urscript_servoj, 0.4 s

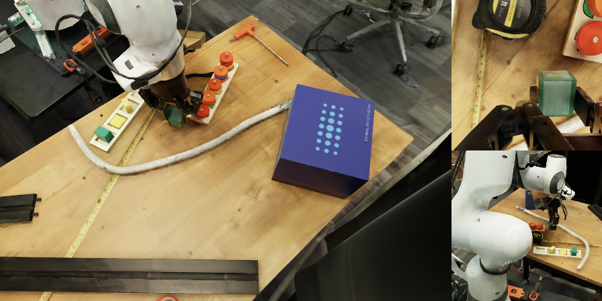R joints -1 22 -3 -131 3 155 55, 540 -39 59, 2 1 -100, 87 50 2, 34. Camera 878 -259 644, -29 34 -89, 76 65 0
servoj([-0.0134, 0.3860, -0.0550, -2.2782, 0.0508, 2.7008, 0.9529])
rq_move(145)

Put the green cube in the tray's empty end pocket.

servoj([0.0197, 0.0925, -0.0968, -2.5393, -0.0010, 2.6442, 1.1385])
rq_move(254)
